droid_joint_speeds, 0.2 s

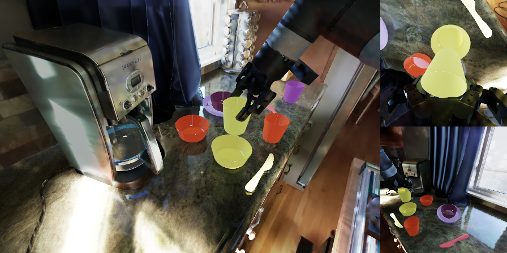R joints -190 -109 129 -131 -73 127, 435 134 186, 38 22 -90, -70 71 -12, 73. Camera 251 516 429, 54 -59 -60, -74 -67 -1

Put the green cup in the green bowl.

[0.00, 0.03, 0.06, -0.08, 0.00, 0.00, 0.61]
